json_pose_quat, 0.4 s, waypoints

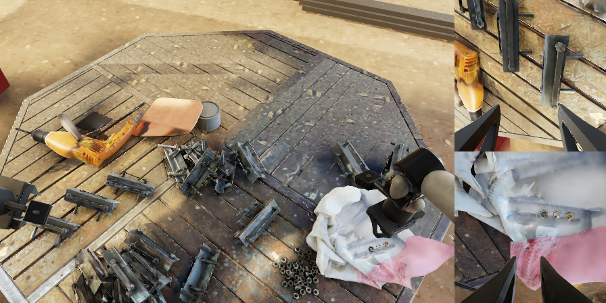R 372 -383 149, 1 1 -100, 41 -91 0, 22. L 445 420 172, 43 -15 -89, -85 28 -45, 53. Camera 6 -22 879, 64 -2 -77, -3 -100 0
{"right": {"position": [0.372, -0.383, 0.149], "rotation": [0.003, -0.977, -0.211, -0.005], "gripper": 0.022}, "left": {"position": [0.445, 0.420, 0.172], "rotation": [0.135, -0.569, 0.788, -0.190], "gripper": 0.053}}

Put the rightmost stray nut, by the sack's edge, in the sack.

{"right": {"position": [0.369, -0.384, 0.147], "rotation": [0.002, -0.977, -0.213, -0.001], "gripper": 0.023}, "left": {"position": [0.445, 0.419, 0.172], "rotation": [0.133, -0.570, 0.789, -0.188], "gripper": 0.054}}
